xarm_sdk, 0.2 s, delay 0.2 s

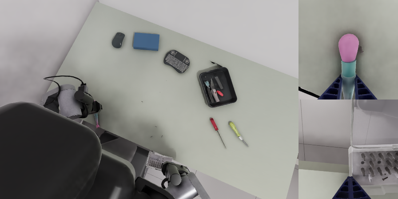R 64 -311 38, 0 0 -100, -15 99 0, 2. L 144 153 17, 1 -1 -100, 57 -82 1, 18. Camera 185 -142 885, 15 7 -99, 39 -92 0
right.set_servo_cartesian([63.6, -310.6, 37.9, -179.8, 0.1, -171.6])
right.set_gripper_position(15)
left.set_servo_cartesian([144.1, 153.3, 16.9, 179.3, -0.3, 35.0])
left.set_gripper_position(150)

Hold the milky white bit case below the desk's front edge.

right.set_servo_cartesian([42.1, -305.3, 13.8, -179.8, 0.0, -179.7])
right.set_gripper_position(0)
left.set_servo_cartesian([144.3, 153.1, 17.1, 179.3, -0.4, 35.0])
left.set_gripper_position(0)
